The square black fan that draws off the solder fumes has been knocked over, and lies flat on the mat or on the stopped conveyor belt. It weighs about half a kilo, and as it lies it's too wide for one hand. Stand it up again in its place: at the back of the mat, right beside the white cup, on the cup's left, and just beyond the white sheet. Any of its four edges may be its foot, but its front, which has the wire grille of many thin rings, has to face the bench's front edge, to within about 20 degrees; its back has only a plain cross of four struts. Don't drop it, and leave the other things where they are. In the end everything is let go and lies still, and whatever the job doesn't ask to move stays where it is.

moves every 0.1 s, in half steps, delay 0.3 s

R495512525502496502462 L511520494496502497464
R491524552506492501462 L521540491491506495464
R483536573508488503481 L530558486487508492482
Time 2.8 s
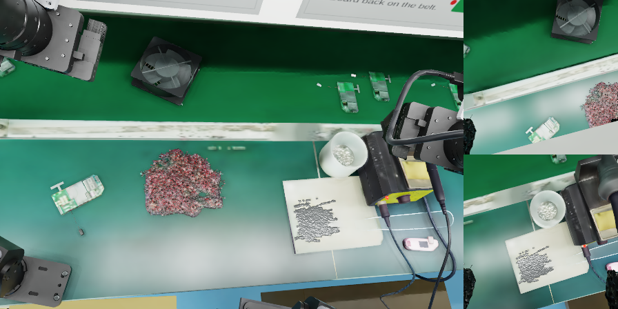C566 R587605301509589544597501478085 L461604326509589544598500479085

R477540586511486505500 L540558485488510485500
R473536590515486506500 L544554484491510481500
R479522571515490506500 L537532487498508482500
R471522570517490508500 L539530489497508480500
R463526573517490508500 L541534493497508478500
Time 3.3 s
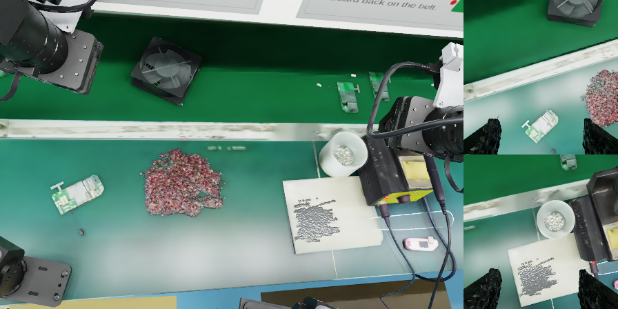C566 R584612311506589546599502485057 L464617324511593534597498475059

R454536581515486510500 L543548488493508477500
R464526567513490508500 L537536491493506481500
R462526565513490510500 L538534495495508478500
R454526565515488510500 L540538499495508474500
R441536570516486512500 L540554499490510473500
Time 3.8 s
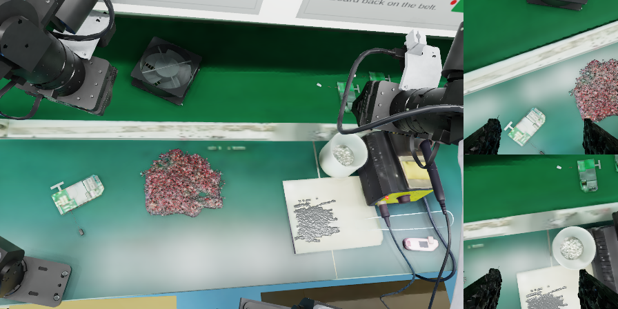C566 R578620324500586551600505493057 L469628322519594527595489472059

R451530557513488510500 L534536500493508477500
R451528557513490510500 L534534510495510476500
R447526557515490510500 L537542517493512475500
R434536563514486512500 L535560518488514473500
R446530551511488511500 L530548514491514477500
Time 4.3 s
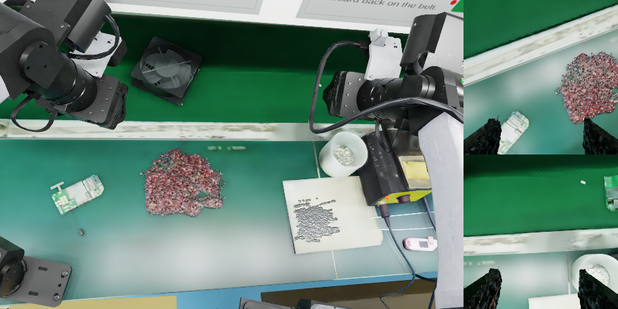C566 R571627332494584555600508499057 L473637321529593522593478471059

R446530549511488511500 L531540522493514475500
R440528548514488512500 L532534532494514471500
R426536552514486512500 L529544539492514469500
R439530542510488513500 L525536525493514475500
R439530540510488513500 L524528531494514472500
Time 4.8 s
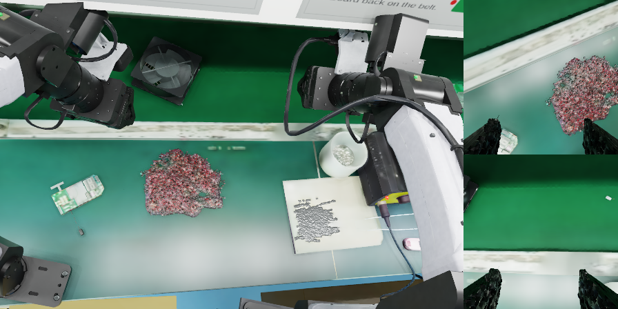C566 R560635341486580558599511508057 L476648327541590513589464470059

R435528541512488513500 L524522541496514470500
R423538540512486515500 L521528554494514467500
R432532533510488513500 L522516544496512472500
R433530531510488513500 L523498553502512469500
R431528531512488513500 L522488562506512467500
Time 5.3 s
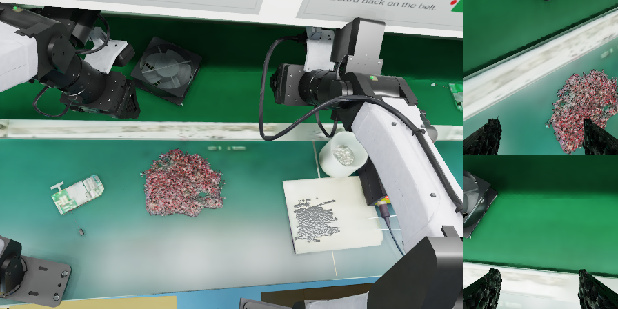C566 R548644347478578559597515517057 L477659334551586504583452472059

R417536531512486515500 L516494577503512463500
R432532523508488513500 L513496557502510469500
R432530521508488513500 L515494553500510470500
R428528521510486515500 L515488554500510470500
R416536521510484515500 L511490567500510468500
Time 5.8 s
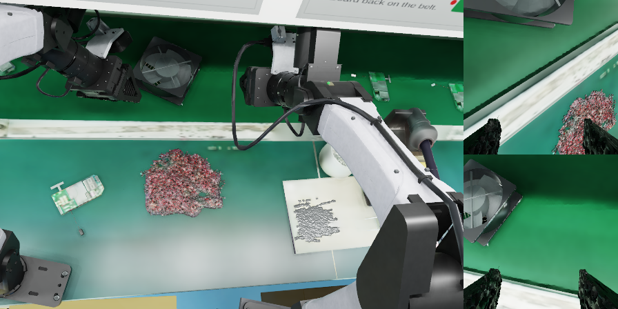C566 R536652351471575559595518524057 L477662345562578502575441471059

R427532514508486513500 L506494546496508472500
R429530511508486513500 L505492538494508472500
R435524511508488515500 L506490531494508472500
R433524509508488515500 L505488536494506472500
R434526505506488513500 L501492526490506473500
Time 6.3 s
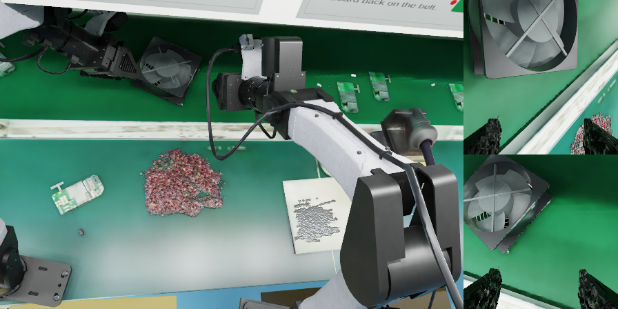C566 R525659353463572559592522532057 L477663359571571503567434468059

R444520503506488511500 L504492516489506477500
R454514504506490511500 L507490509489506479500
R462512501506492511500 L506490503489506479500
R466512498503492510500 L506490501489504481500
R467512498503492510500 L504492499490504483500
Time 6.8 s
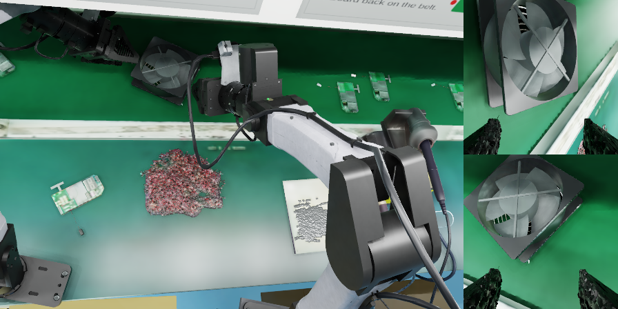C566 R516664353457569559590524537057 L476664367576565503562429467059

R467512498501492508500 L504492497490504483500
R469512498501492508500 L506492499490504483500
R469514496501492508500 L504492499490504483500
R473510497501494508500 L505492495490504485500
R477506497501494506500 L505492491490504487500
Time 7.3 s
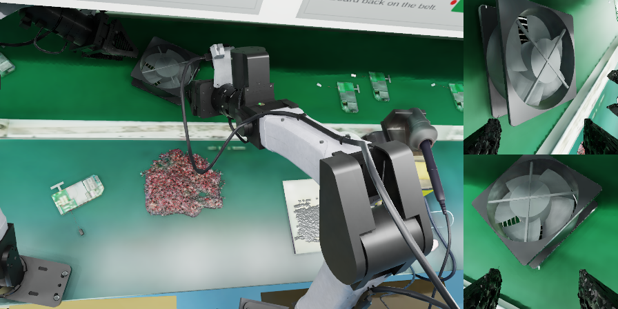C566 R512666353455567559588525539057 L476664370579562503559426467059

R482504498501496506500 L506492487490504487500
R484504498501496506500 L506492487490502487500
R486504498501496506500 L506492487490502487500
R486506498499496506500 L506494487491502489500
R488506498499496504500 L504496487491502491500
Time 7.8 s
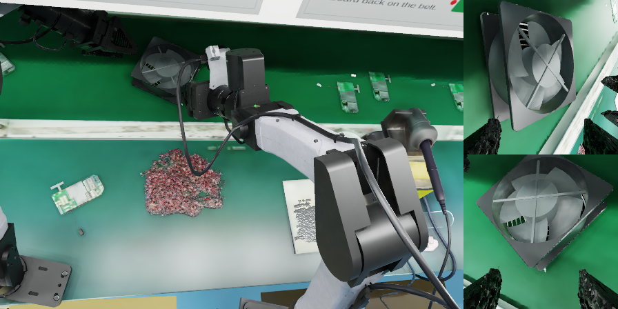C566 R511666353453566559588526540057 L476664371580560502557425466059

R492504497 L505496491493502493500
R496500499 L503496494
L502496498
hold
hold
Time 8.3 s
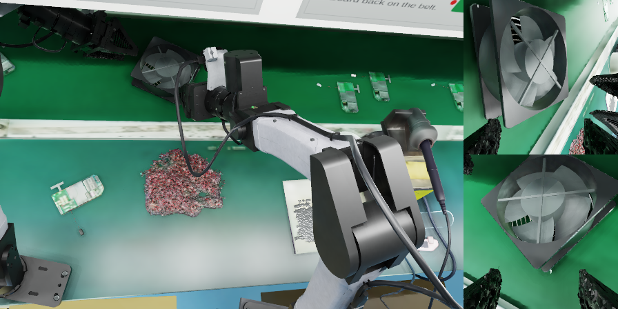C566 R509667353451565558586528542057 L477663369583556499553421469059

hold
hold
R496510501 L495512505500502502500
R492520503500504500500 L491522507
R488542504 L495542505
R490558503 L499558496
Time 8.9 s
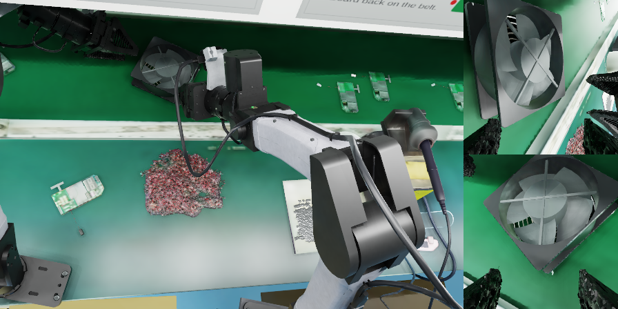C566 R509667353450565558586528542057 L477663369583556498553421469059

R491556507 L509560493
R492544513504506497500 L515560492
R488520520506506497500 L519550493
R485508522508506497500 L524538495
R487498524506506497500 L528524494
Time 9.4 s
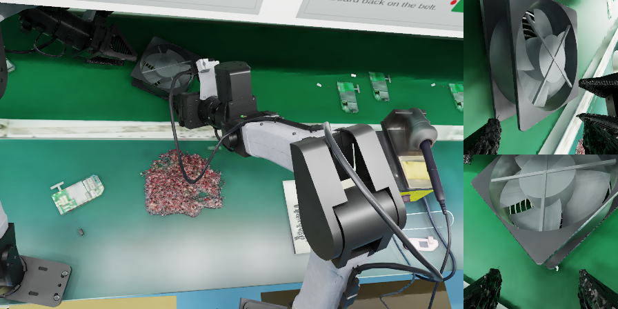C566 R505678352449566555585531542057 L476671369583556497553420471059

R488490528508506497500 L529516492
R484478532510504499500 L527512490500502500500
R482472535512504500500 L527506488
R486472532510504501500 L521504491
R488474530510504501500 L521504491
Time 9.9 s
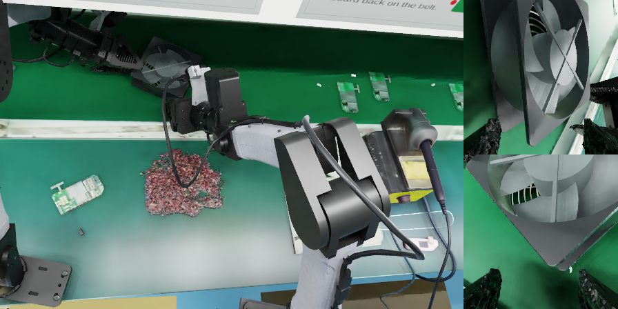C566 R502681351449566554585531543057 L479674367583556496552420470059

R486472528510502501500 L519500491500500498500
R482470529512500502500 L519498491
R480466529514500502500 L521496489499502496500
R474462530515498504500 L524496485
R474462530515498504500 L526494484
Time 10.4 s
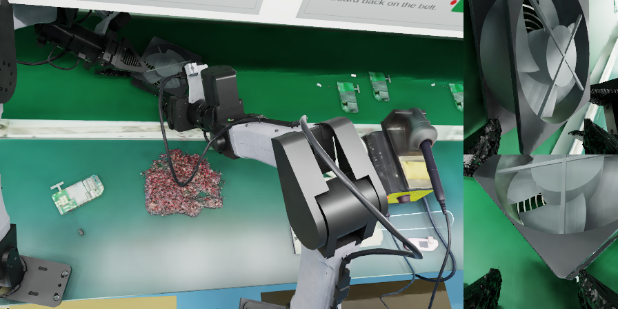C566 R501680352449566555585531542057 L481675367583556495552420470059

R474462530515498504500 L524496485
R474462530515498504500 L524494485
R474462530515498504500 L524494485
R475462525515496504500 L524494485
R475462523513496504500 L524494483497504496500
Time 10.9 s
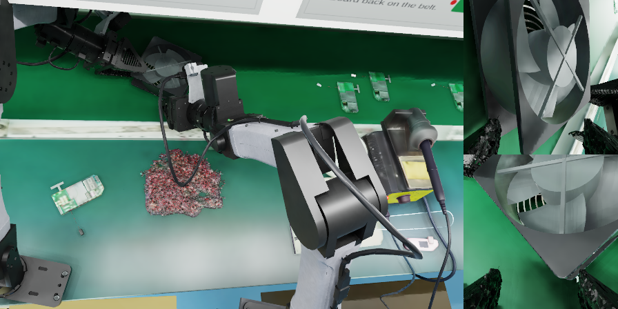C566 R501680352449566555585531542057 L481675367583555496552420470059

R475462521513496504500 L524492483497504496500
R474464519513494506500 L522492485497504496500
R474464519515494506500 L522492483497504496500
R474464519513494506500 L522492483497504496500
R466456517517494508500 L528486484497506496500
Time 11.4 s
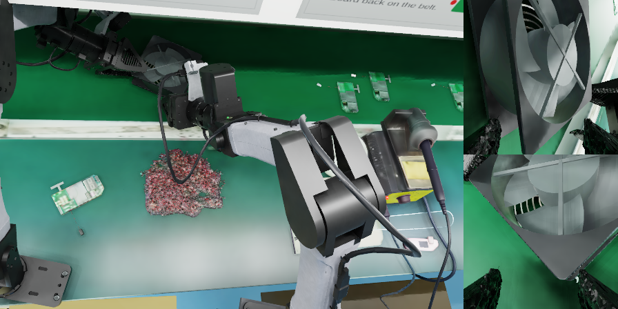C566 R501680353451567556586530541057 L481675367583555497552420469059

R457448514521494509500 L532480486499506494500
R458442516520492512500 L534474485495506495500
R458434516518490512500 L535468487492506497500
R460426517514490514500 L537460489488506498500
R460418519512490515500 L537452491484506500500
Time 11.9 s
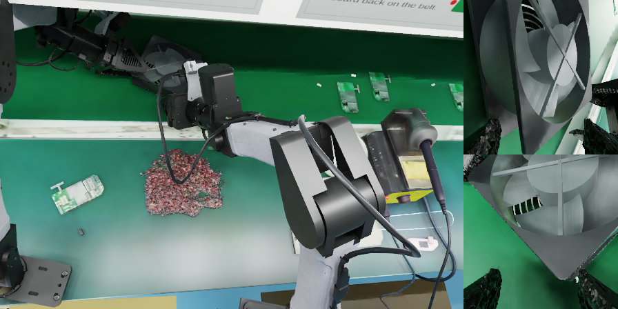C566 R501680353452567557587529540057 L481675367583555497552420469059

R462410519510488517500 L537444493481506496500
R466408519510488517500 L539446491477506495500
R468412514510488517500 L536460483477506493500
R467416512512488517500 L535478473477506491500
R469418512514488516500 L532490468479506491500
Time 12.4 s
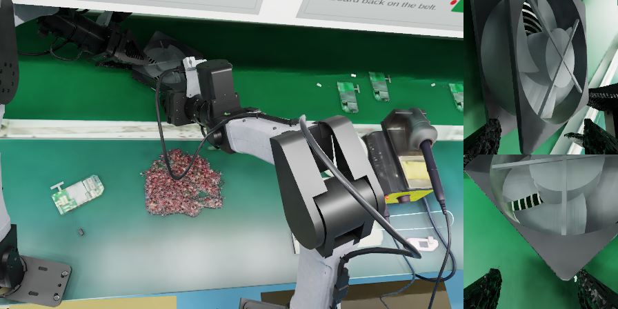C566 R501679354452568556587530539057 L481670371580559497556423470059

R469418512516488516500 L530492470481504490500
R468416514516488516500 L531490474483504490500
R468414514516488516500 L531490474483504490500
R468414514516488516500 L531488476485506490500
R466414515518488516500 L531488476485506490500
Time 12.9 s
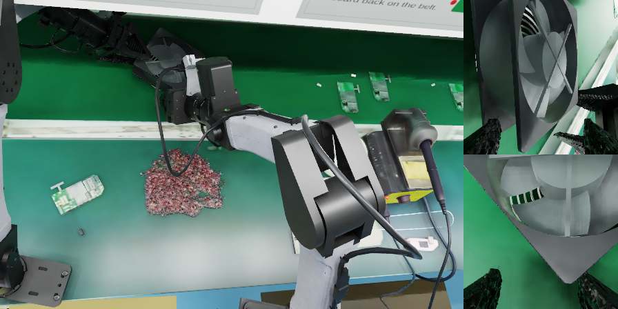C566 R501679354452569554587531538057 L482669371580560495556422472059

R464408521511486525500 L533490474481504492500
R463400527504484534500 L535488471477504495500
R465402527497484537500 L537484475477504495500
R467408526494486535500 L537482477477504495500
R466420521492488533500 L537482477477502495500
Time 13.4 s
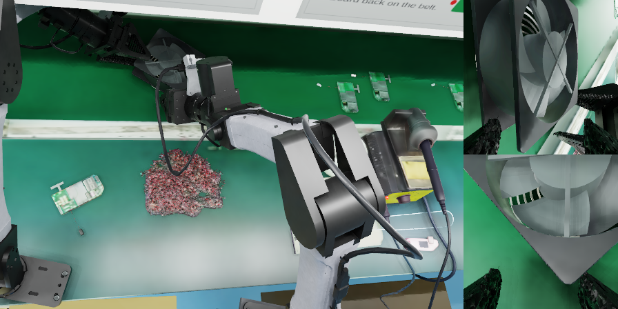C566 R501679354451570552587534536057 L482669370580560494556422473059

R464434515488488532500 L535484475475502493500
R463436507486488532500 L537470471475502493500
R460438499482486533500 L536456469477502493500
R459438493480486533500 L538442467479502493500
R456438488478484535500 L538432465481502492500
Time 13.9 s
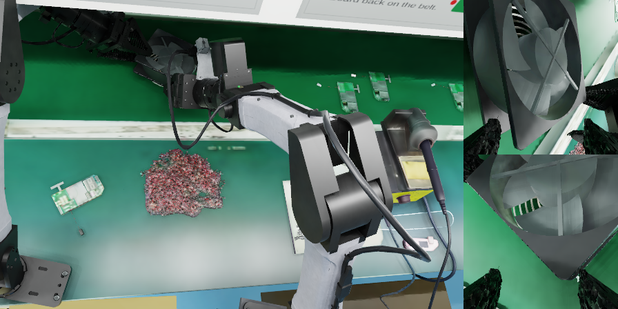C566 R502673357445571544583547528057 L482667372579561494558422476059

R455438482478484535500 L537432461481502492500
R457438477476484535500 L534432455481500490500
R456436475476484535500 L534430451481500492500
R458432475477484537500 L533428447483500492500
R461424467471486542500 L534424439479498493500
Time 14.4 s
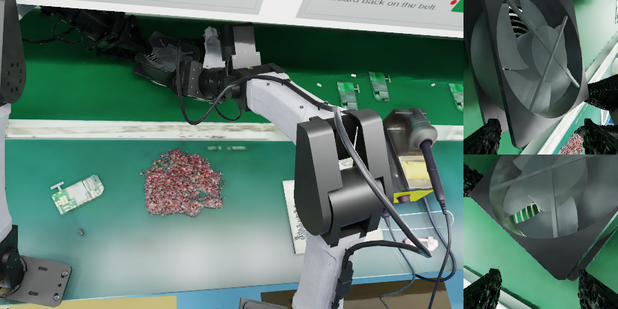C566 R503669357439572534579559517057 L482665370578562491560422485059

R467416460466486545500 L535420431477496495500
R465426464473486540500 L536426439479498493500
R462436469484486532500 L536434451485500492500
R458450471491484527500 L534446463489502489500
R454456472495482525500 L532452468490504487500
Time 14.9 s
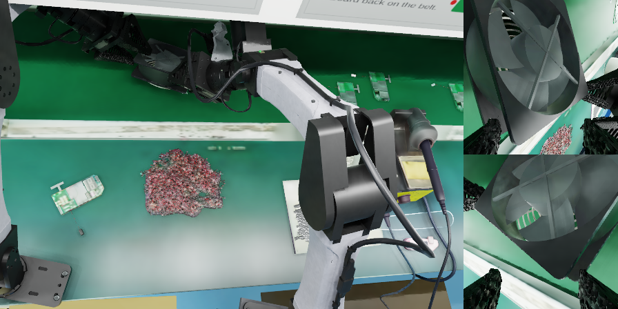C566 R504663355432569525572570504057 L482660365577564491563423493059

R456454473497482525500 L534450469492504487500
R454454476497482525500 L534448469494504487500
R456454475497482525500 L535448471494506487500
R456454475499482524500 L535448471494506487500
R455454478499482524500 L535448473494506487500
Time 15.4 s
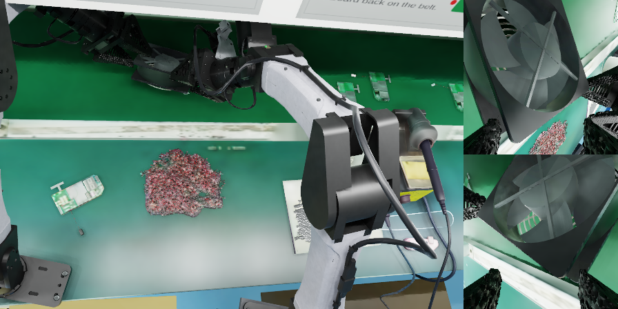C566 R504663354431569524571570502057 L482660364576564490564423495059

R457454477499482524500 L535448473494504487500
R457454477499484524500 L535448473494504487500
R463448483511474521500 L542436484502498484500
R472442486522466517500 L548426496508490483500
R482440486530454516500 L556412495510480481500
R486440486536448515500 L560402498512474480500
R486440486536446515500 L561398504516472480500
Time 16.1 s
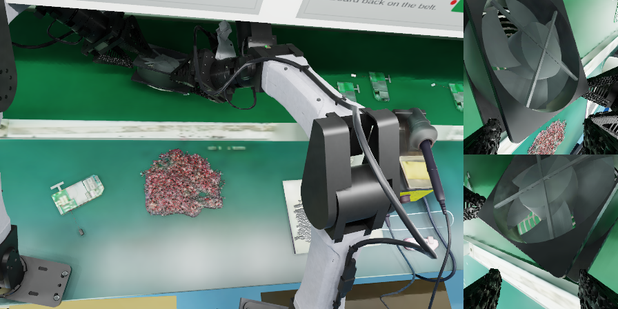C566 R505662354431569522571570507057 L483659363576564492564423499059

R480446483532446516500 L558400513518470482500
R472464488528450514500 L545412536522466485500
R469478492524452513500 L534422556525464489500
R464484499520458514500 L525424571529464490500
R464488501516462514500 L522424578531466490500
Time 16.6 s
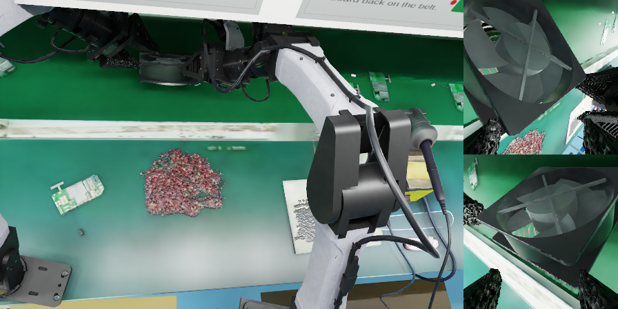C566 R510657359429567523570562535057 L486653361576565508563424514059

R466496500508468513500 L523422582537468493500
R466502498504472514500 L519426584542468495500
R464506499498478514500 L521432584546472498500
R463512493492482515500 L520436578546476498500
R464514489488484516500 L522440574544480498500
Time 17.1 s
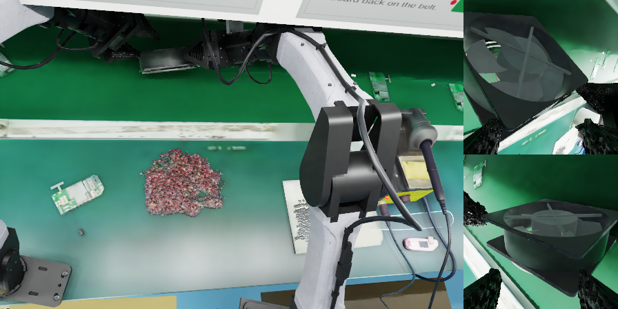C566 R509654370427563526565553554057 L485651369570566526561425526059

R466518474484484514500 L524442561540486497500
R466520470482486514500 L527446553538490497500
R466522468482486514500 L528448547538492497500
R464522470482488514500 L530450544538494497500
R464522470482488514500 L530452542536494497500
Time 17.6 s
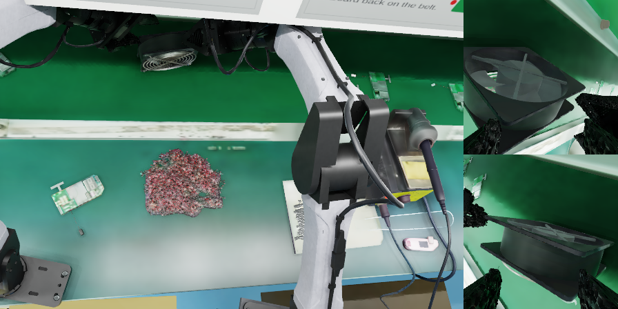C566 R508653375426560529564551558057 L484650375564566538561425526059

R464522468480488515500 L531454540534496496500
R464522468480488515500 L533454536532496496500
R464522468480488515500 L535456534530498496500
R465522464478488515500 L534456530528500494500
R465522460478488513500 L536456526525502493500
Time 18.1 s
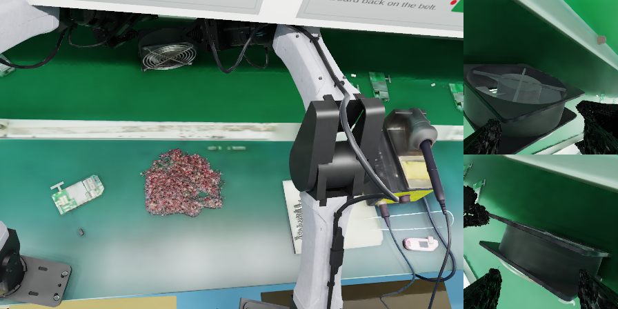C566 R508653379425558531563550560057 L484650379560565546562425524059

R466522458478488513500 L535454524525504491500
R466522456478486513500 L537454521523504491500
R466522456478486513500 L537454521523504491500
R466522454478486513500 L537454521523504491500
R466522454478486513500 L537454521523504491500
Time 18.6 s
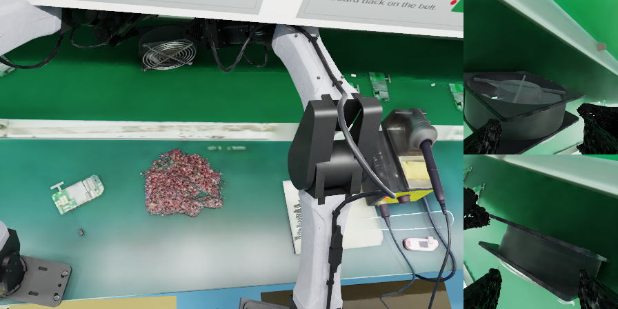C566 R507653380425557532563550559057 L483650380558565549563426524059

R466522454478486513500 L537454519523504491500
R466522454478486513500 L537454519523504491500
R469526466477488509500 L518478526511504492500
R473528475477490507500 L500502530499504494500
R473528475477492507500 L498504531497504494500
R485530480478494503500 L492506529497502496500
R500528484478498501500 L485506524498500498500
R513524488480500501500 L477494521502498502500
R527520490484502500500 L468478518506496503500
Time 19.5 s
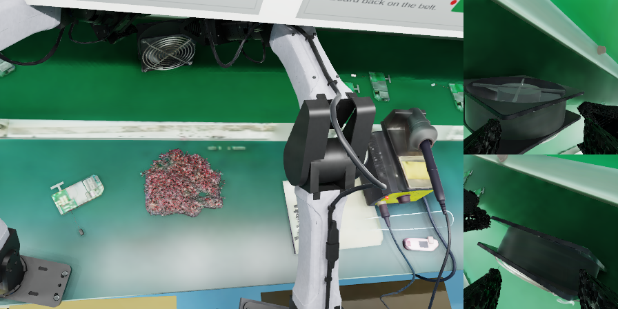C566 R506654383424556532562550560057 L482651382560565547561425526059

R535516489486502500500 L461466513511494505500
R541514491486504500500 L455454510515494504500
R559508490488502500500 L457452512525504509500
R577504488490502499500 L463450511534516514500
R583494473491508493500 L471454512541528519500
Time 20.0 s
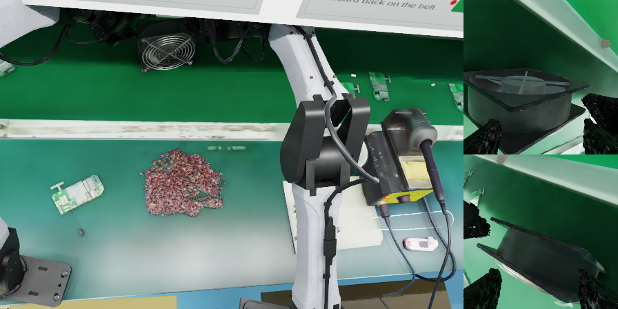C566 R506654383423556531561551560057 L482653381561566543561426528059

R581488455492514489500 L475462511545534520500
R574474430492516485500 L477462511543532519500
R569434428506520483500 L478460515543530519500
R568412447516520482500 L480462515539526517500
R570418447516522480500 L484462516539526517500
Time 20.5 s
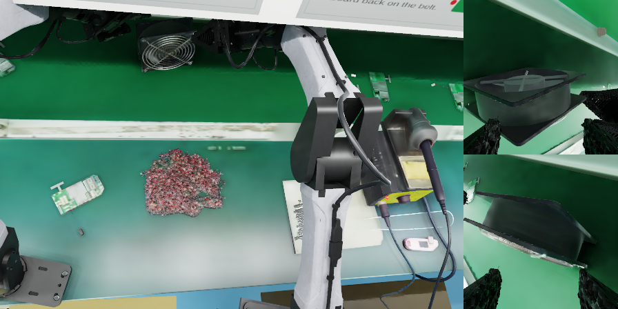C566 R515660375425561525564557551057 L480650380565563542567426507059

R576436446512526480500 L486460518538526515500
R577462442503528479500 L487458522538522515500
R581468439501530480500 L489460526540522515500
R581464437503530477500 L493464527540524515500
R578464435503528479500 L496468529538524513500
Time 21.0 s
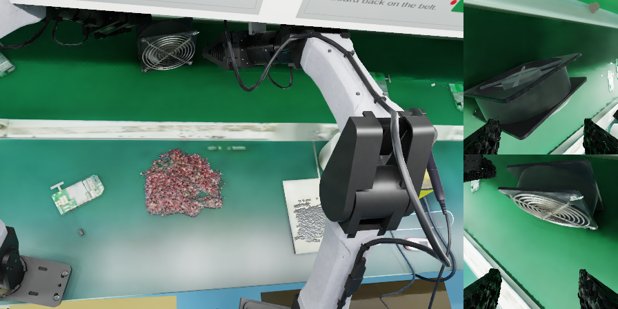C566 R520648361431564533571550550057 L481649378569562538571431484059

R580460433503528479500 L498472529538524513508
R582462431503530479500 L500482528536524515508
R580470431499530480500 L499494526532524516505
R581474427497530478500 L501496526532524516505
R583478423495530478500 L503496524532526516505
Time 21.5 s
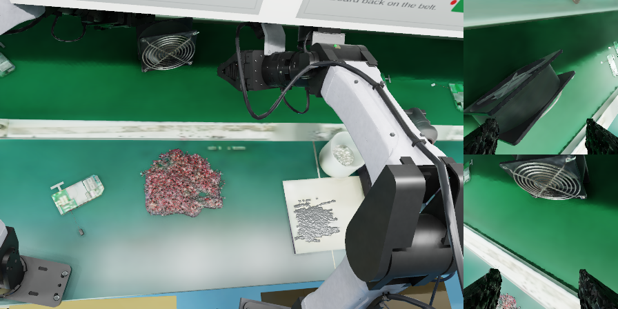C566 R528642347441569542580543542057 L483646379572559536569440459066

R584488414491530479500 L503496522532524514500
R587492408487532478500 L501494524532524514505
R587492406485532478500 L501496524532526514505
R585496406485532478500 L501496526532524514500
R586498402483532478500 L503496524532526514505
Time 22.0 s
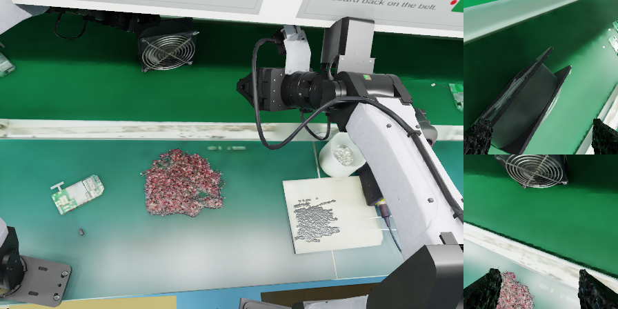C566 R536636337450572549587536535057 L485646379574559532565450443073

R588500400483534478500 L503498520532526514505
R586500402483532478500 L503498522530526514500
R588502400481534476500 L501500520530526514505
R589502398479536475500 L501502520530526514505
R587506398479536475500 L500502518530524514500
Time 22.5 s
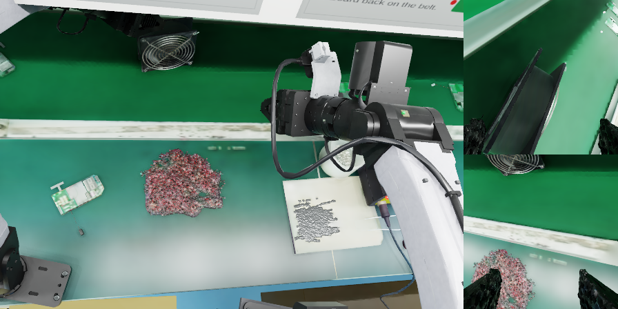C566 R546630324463576553593529523057 L487646380576559528556463426079

R589506396477536475500 L500504518530526514500
R591506395477538475500 L503504520530526514500
R588506400477538475500 L501504520528526514500
R583504406479536475500 L500504518526522513500
R574502416481532476500 L498504516522520511500
